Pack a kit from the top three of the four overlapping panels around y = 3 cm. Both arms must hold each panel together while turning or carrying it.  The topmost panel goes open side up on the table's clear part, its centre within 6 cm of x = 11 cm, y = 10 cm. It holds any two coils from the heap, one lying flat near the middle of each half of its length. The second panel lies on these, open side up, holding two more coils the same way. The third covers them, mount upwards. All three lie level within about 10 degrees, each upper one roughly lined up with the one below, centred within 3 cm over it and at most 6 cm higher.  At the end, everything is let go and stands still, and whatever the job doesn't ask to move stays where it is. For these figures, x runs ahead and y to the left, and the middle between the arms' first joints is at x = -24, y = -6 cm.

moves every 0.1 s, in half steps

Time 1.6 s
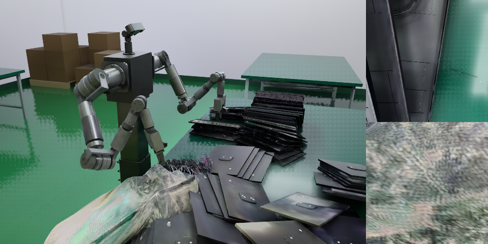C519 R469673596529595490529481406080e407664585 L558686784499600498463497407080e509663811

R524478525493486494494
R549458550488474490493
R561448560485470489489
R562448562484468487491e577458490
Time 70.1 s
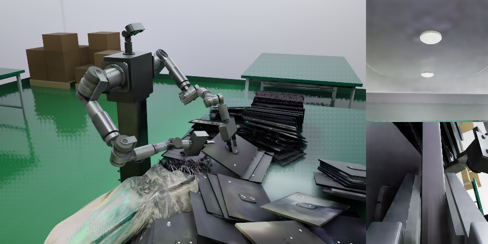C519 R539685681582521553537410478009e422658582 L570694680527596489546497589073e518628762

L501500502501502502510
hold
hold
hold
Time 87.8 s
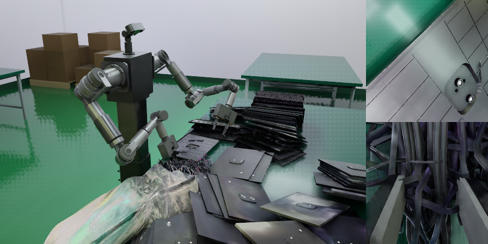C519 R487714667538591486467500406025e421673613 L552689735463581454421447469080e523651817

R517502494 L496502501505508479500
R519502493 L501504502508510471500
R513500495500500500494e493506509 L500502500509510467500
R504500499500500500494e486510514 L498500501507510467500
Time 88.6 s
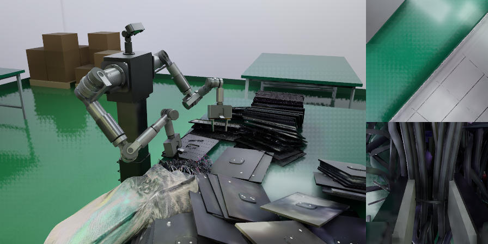C519 R487712666517598493467499406015e428671617 L554688735501595468403493478080e521653820

R496474506513502536495 L504488499509512467500
R492474507513502536495 L506486498509512467500
R490474508513500534504 L505486496507510467500
R488474509513500534500 L505488496507510467500
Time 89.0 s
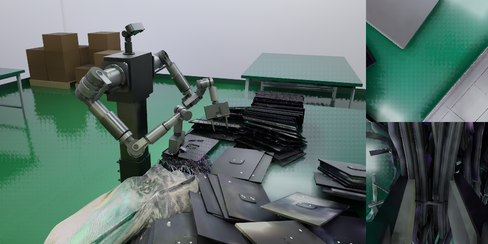C519 R484707667490599502467499406015e436666621 L557685735523593473403520486080e521653820

R486474509513500534500 L504488499509512467500
R485474510513500534500 L506486498509512467500
R459462517507502519500 L515470494510510469500e490512478
R435450526e491506499 L522454492510510469500e490512467
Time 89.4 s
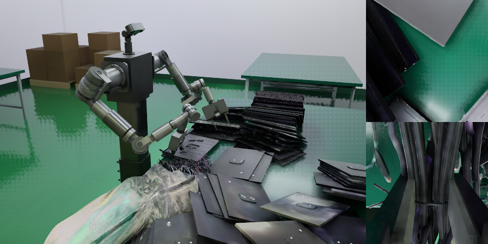C519 R477699670472595509466499406015e441663625 L561679735544587477411545495080e521654819

R448444537e504498505 L520452484511520479500
R470440539 L516458485517530489500
R488462526 L517470494510518492500e512486487
R500490511 L508488499e492508490
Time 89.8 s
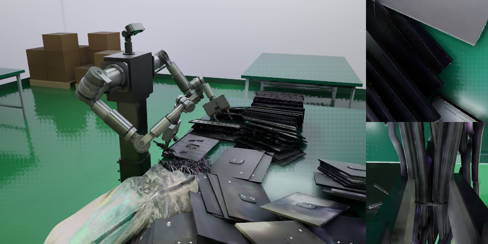C519 R470690676472595509467499406015e442662628 L564672733549584477416552512080e524651816

hold
hold
hold
hold
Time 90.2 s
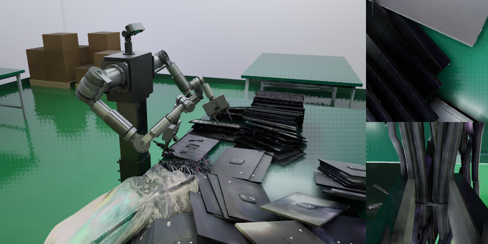C519 R470690676472595509467499406015e442662628 L563672733548584477415552512080e523652815

hold
hold
hold
R505502507e501500502
R515510524505502496500e501500508
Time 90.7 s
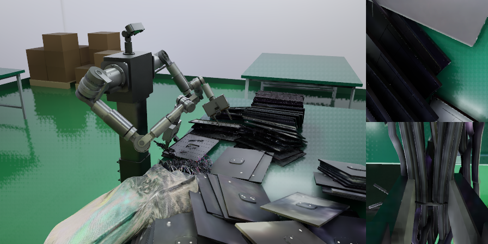C519 R471691677472596510466500406015e443662628 L563672733548584477415552512080e523652815

R530518546510504492500e499502515
R540526568514506491500e498504524
R549530586517506487500e499504532
R558532602518508485500e498504539
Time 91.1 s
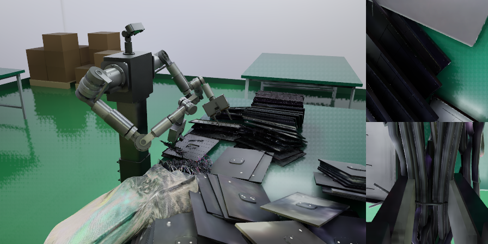C519 R482696693483596522462514409015e443663633 L563672733548584477415552512080e523652815

R564534613520510484500e497502544
R568534620522510483500e496502546
R572532625523512481500e495502549
R570530625522512479500e492502552
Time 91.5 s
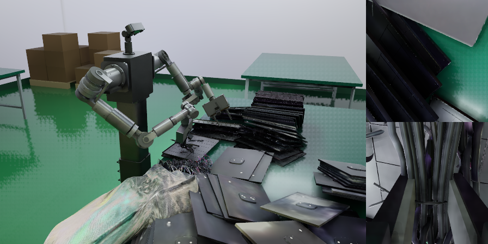C519 R499703718500592539458535417015e442663643 L563672733548584477415552512080e523652815

R569526622519512478500e492500552
R564520613518512478500e492498552
R559514606518512478500e491498550
R551508596516510481500e491498544
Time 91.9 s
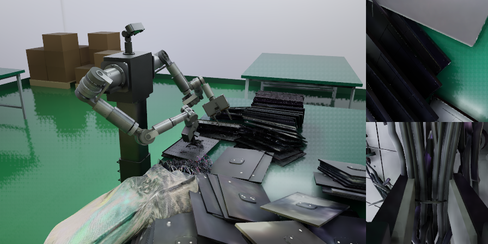C519 R514707742520584550458554427015e440663653 L563672733548584477415552512080e523652815

R542506583515508482500e492496541
R537502571513508482500e492496535
R527500556508506488500e494496530
R518500542507504491500e496496525
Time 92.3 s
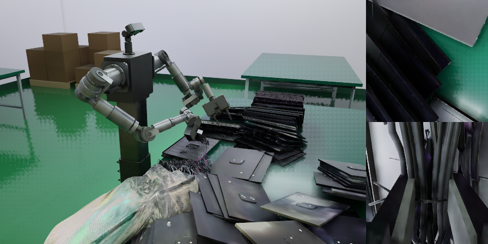C519 R522707755532576556461564434015e439662659 L563672733548584477415552512080e523652815

R509498524504502494500e496498512
R501500508e500498504
hold
hold
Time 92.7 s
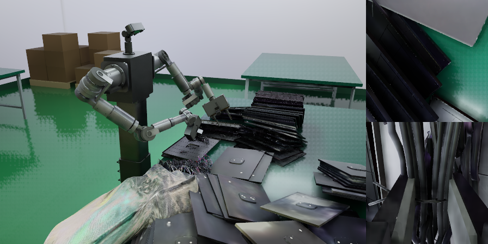C519 R523707757534575556462566435015e438662661 L563672733548584477415552512080e523651815

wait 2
R500512500 L500500500515524494500
R500524500 L500500500527548488500
R497524499 L505496502540568481500e519478516
R497518499e510498488 L506498504549582477500e518478513
